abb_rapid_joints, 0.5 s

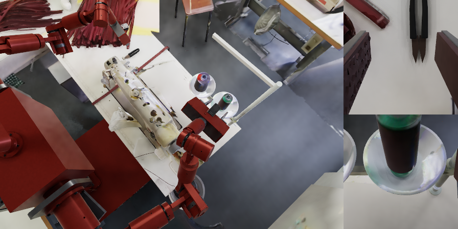R joints 165 -79 -110 -87 24 109 18, 590 -261 325, 71 7 -70, 10 -100 -1, 72. L joints -136 -80 129 -82 -30 107 -32, 533 351 126, 14 2 -99, -9 -100 -3, 41. Camera 293 -331 1153, 16 19 -97, 77 -64 0
T_ROB_R: MoveAbsJ [164.5,-79.2,-110.1,-86.7,24.0,109.4,18.1], vmax, fine, tool0;
T_ROB_R: g_MoveTo 71.6;
T_ROB_L: MoveAbsJ [-136.0,-79.9,128.7,-82.1,-30.0,107.0,-31.7], vmax, fine, tool0;
T_ROB_L: g_MoveTo 41.1;

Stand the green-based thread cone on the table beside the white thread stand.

T_ROB_R: MoveAbsJ [162.4,-78.9,-111.4,-84.5,22.9,104.8,17.9], vmax, fine, tool0;
T_ROB_R: g_MoveTo 72.8;
T_ROB_L: MoveAbsJ [-136.4,-80.1,128.5,-81.6,-29.9,106.9,-32.1], vmax, fine, tool0;
T_ROB_L: g_MoveTo 41.8;
